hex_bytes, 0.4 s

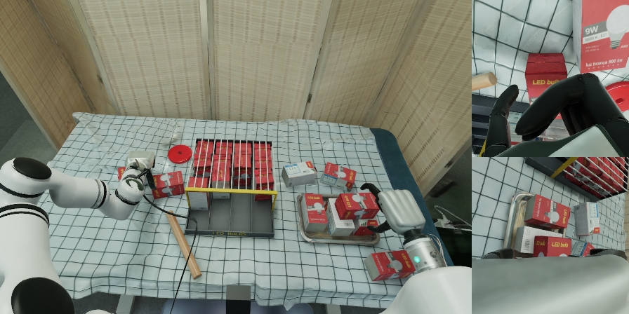R 371 646 390, -44 78 44, -12 -53 84, 96, tips -16 72 137, -24 156 139, -30 84 91, -39 83 66, -55 82 58. L -268 747 565, 25 97 6, -23 0 97, 84, tips 2 74 138, 15 148 148, 20 81 84, 34 84 73, 49 86 63. Camera 827, 1 75 66, 100 -2 0

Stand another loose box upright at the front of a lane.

80080080080080080000080080080080080080080080080080080080080080080082E80396E800800800118800800800800800800800800800800800800800800800
